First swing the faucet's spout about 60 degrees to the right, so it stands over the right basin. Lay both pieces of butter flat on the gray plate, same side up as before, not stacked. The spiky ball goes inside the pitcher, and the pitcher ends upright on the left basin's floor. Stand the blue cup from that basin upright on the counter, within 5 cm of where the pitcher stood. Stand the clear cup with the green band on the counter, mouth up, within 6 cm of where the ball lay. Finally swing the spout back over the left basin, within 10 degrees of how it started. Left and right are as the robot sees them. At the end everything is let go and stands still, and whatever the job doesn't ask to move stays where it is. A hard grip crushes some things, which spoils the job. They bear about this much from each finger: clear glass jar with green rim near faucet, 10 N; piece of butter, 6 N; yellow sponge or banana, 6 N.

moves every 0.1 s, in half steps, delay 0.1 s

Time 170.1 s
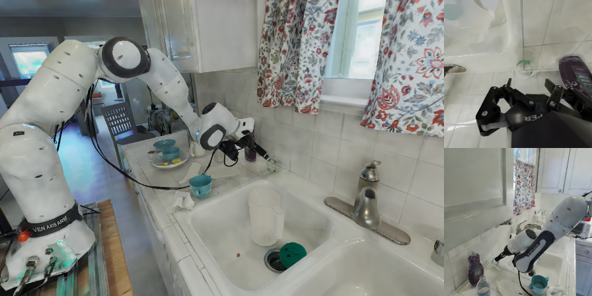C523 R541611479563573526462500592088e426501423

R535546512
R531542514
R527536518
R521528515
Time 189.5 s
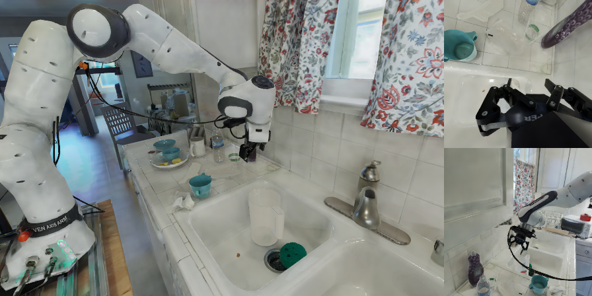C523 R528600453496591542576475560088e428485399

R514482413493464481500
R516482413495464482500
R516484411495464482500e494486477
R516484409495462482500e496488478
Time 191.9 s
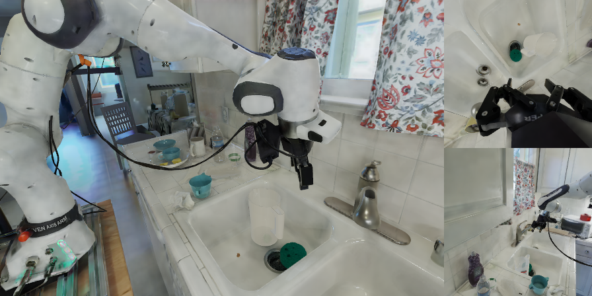C523 R551588385517595525501474597088e429481381

R549498427492466477500
R554498418490464473500
R556498414490462473500
R553500426492464475500
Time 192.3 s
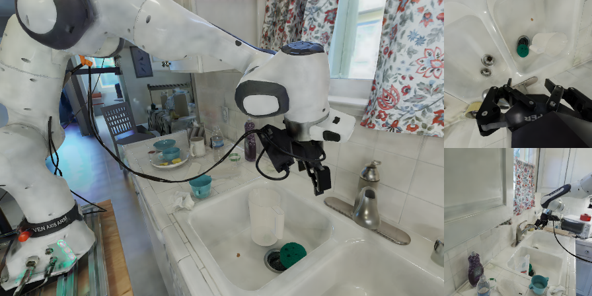C523 R555585374522595523486480597088e430482378

R555500428492462473500
R559498428492460471500
R554500442494464474500
R555498436492462471500
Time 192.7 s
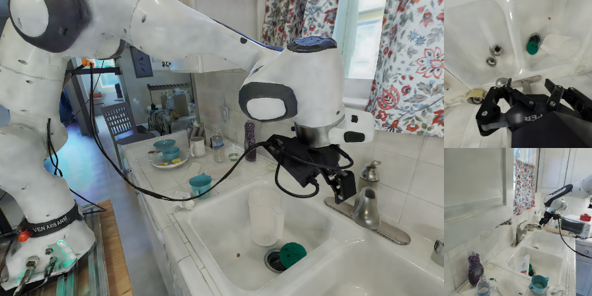C523 R560583360528593522466488593088e432483373

R559496430492458469500
R552498447494466474500
R556504442494464472500
R562510438492460469500
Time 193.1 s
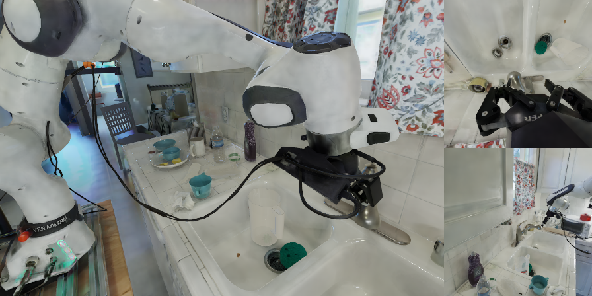C523 R564581351534591523451496587088e434486368

R567534459492464471500
R564552476494472476500
R560562498497480482500
R553556510499484486500
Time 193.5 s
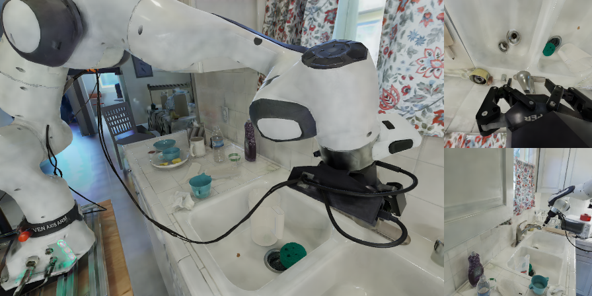C523 R569585345539589525439504579088e437489365

R547548513499490488500
R541536509501492488500
R536530506501494490500
R532526506501496490500
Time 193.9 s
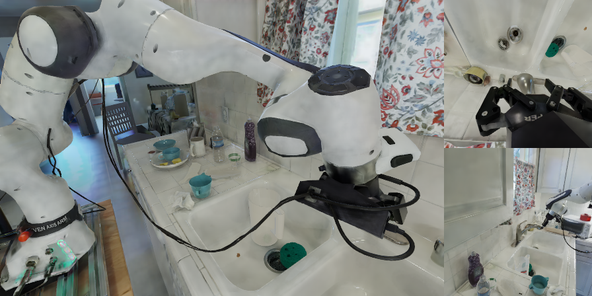C523 R572591348539588526437506577088e440494364

R530524506501496490500
R530524506501496490500
R530526508501496492500
R528526506501496492500
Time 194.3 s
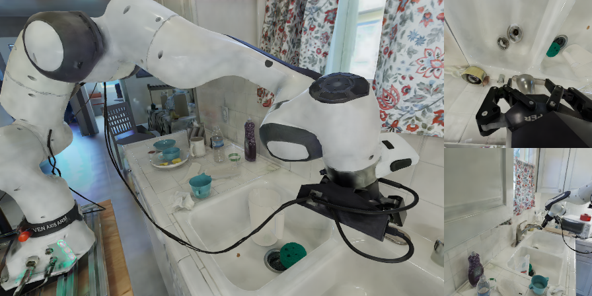C523 R573593349540588526437506577088e441495364

R526520504501496492500e513524485
R524516502501496492500
R522512500501496492500
R519510493501498492500
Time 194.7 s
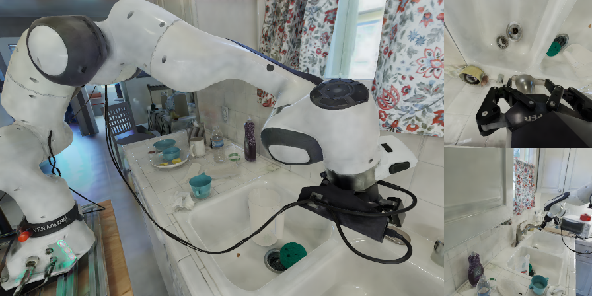C523 R574595350540588526436506577088e442496364

R519510491501498492500
R517510493500496494500
R515510493500496494500
R512508495
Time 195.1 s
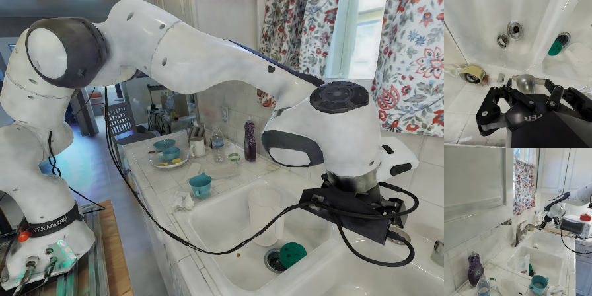C523 R575595349542587527436507576088e442497363

R508504499
R504500502
R502496504
R500496504
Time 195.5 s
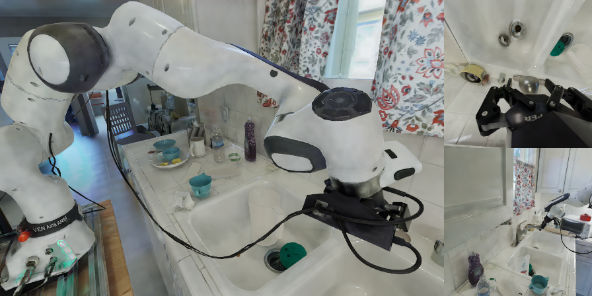C523 R577597349542587527435508576088e443498362

R498496502
R496498502
R496498502
R496500502
